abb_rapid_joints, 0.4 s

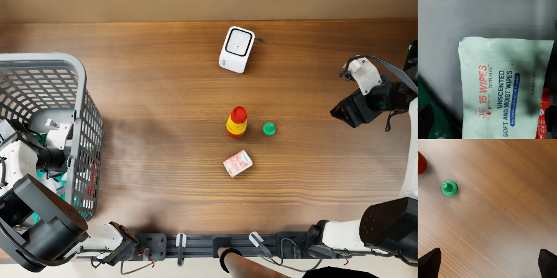R joints -20 92 90 -75 -21 -53, 331 -308 239, 33 26 -91, 60 -80 -1, 83. L joints 43 95 56 -47 13 46, 241 420 68, 22 -11 -97, -10 -99 9, 85. Camera 27 34 908, 31 0 -95, -1 -100 0
T_ROB_R: MoveAbsJ [-19.6,91.5,89.9,-74.9,-20.6,-53.4], vmax, fine, tool0;
T_ROB_R: g_MoveTo 83.2;
T_ROB_L: MoveAbsJ [43.0,94.6,55.7,-46.6,13.1,46.0], vmax, fine, tool0;
T_ROB_L: g_MoveTo 84.8;

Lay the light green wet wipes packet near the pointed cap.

T_ROB_L: MoveAbsJ [42.1,96.4,54.0,-43.3,14.5,45.2], vmax, fine, tool0;
T_ROB_L: g_MoveTo 85.4;
